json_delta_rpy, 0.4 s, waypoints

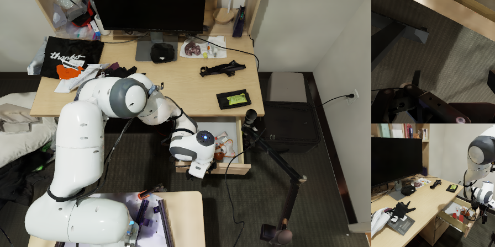R 226 -354 -75, -16 1 -99, 35 -93 -7, 87. Camera -67 -272 1080, 45 -2 -89, -4 -100 0

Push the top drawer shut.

{"arm": {"position": {"x": 20.1, "y": -2.6, "z": -46.3}, "rotation": {"roll": 0.5, "pitch": -1.2, "yaw": -0.6}, "grip": 1.00}}
